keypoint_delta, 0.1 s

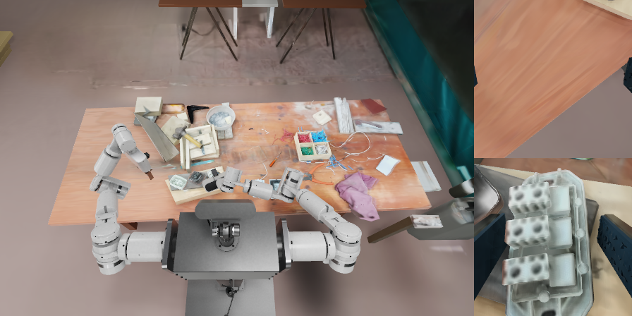R -118 1247 615, -28 77 58, 90 0 43, 58. L -451 1109 571, 2 100 -6, 75 -6 -66, 94. Camera 1336, 1 86 51, 100 -1 0

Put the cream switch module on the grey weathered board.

R500495500504498501496499498
